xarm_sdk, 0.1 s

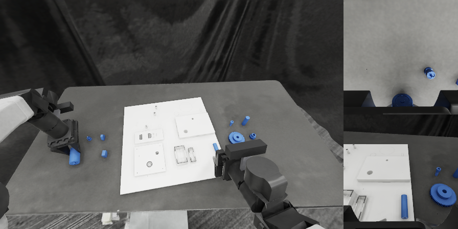R 333 -186 48, 89 10 -44, 11 -99 0, 50. L 400 354 30, 5 1 -100, 27 -96 0, 29. Camera 157 -11 544, 61 -2 -79, -6 -100 -2
right.set_servo_cartesian([332.7, -186.0, 47.6, -179.9, -63.7, 6.5])
right.set_gripper_position(574)
left.set_servo_cartesian([400.1, 354.2, 29.6, -180.0, -3.0, 15.5])
left.set_gripper_position(337)

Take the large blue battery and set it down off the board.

right.set_servo_cartesian([332.6, -185.9, 47.6, -179.9, -63.7, 6.5])
left.set_servo_cartesian([398.3, 354.5, 22.9, -180.4, -2.0, 14.4])
left.set_gripper_position(0)
